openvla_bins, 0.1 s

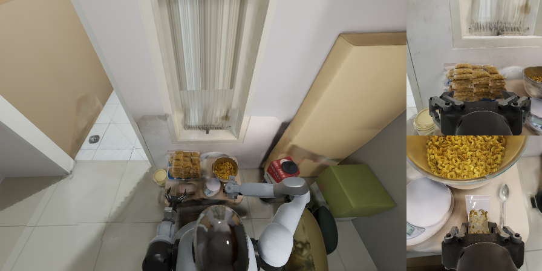R 192 437 1319, 4 38 93, 100 4 -5, 40. L -171 358 1174, 11 -54 83, 99 9 -7, 102. Camera 1312, -2 -64 -77

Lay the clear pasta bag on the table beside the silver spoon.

128 128 128 128 128 128 132 128 128 128 128 128 128 255
